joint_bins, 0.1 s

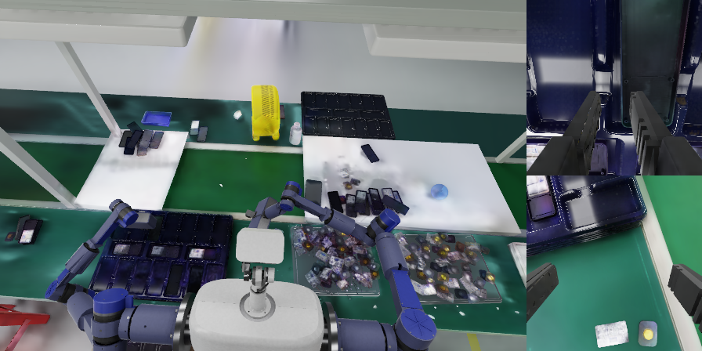R joints 6 86 24 -88 64 80 2, 436 63 181, 14 49 -86, 96 -28 0, 73. L joints 23 41 -57 -106 -57 103 -36, 419 553 86, 13 0 -99, 3 -100 0, 18. Camera -83 -14 1308, 56 3 -83, 6 -100 1

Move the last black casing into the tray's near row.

128 128 128 128 128 128 128 230 125 131 130 134 126 131 128 58
